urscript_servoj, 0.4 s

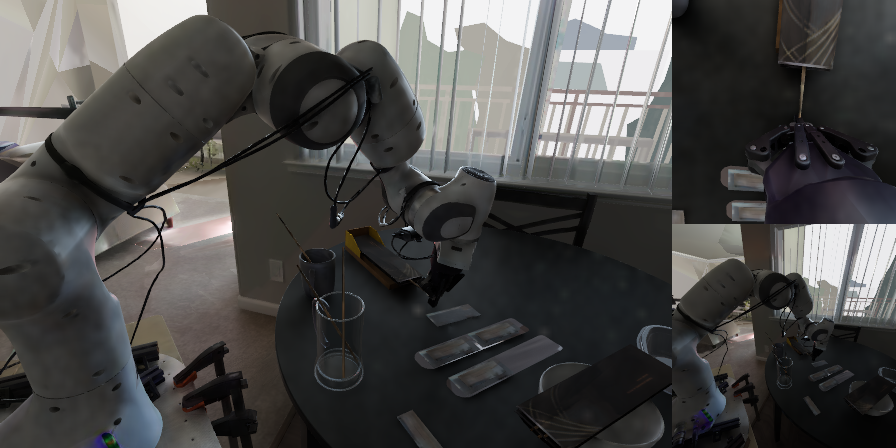R joints -14 51 14 -92 2 141 89, 690 20 23, 1 22 -98, 100 -7 -1, 0. Camera 52 -504 562, 51 76 -39, 83 -56 1
servoj([-0.2421, 0.8889, 0.2503, -1.5974, 0.0311, 2.4572, 1.5505])
rq_move(255)

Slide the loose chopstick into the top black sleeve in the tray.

servoj([-0.1561, 0.8585, 0.1864, -1.6118, -0.0214, 2.4639, 1.6552])
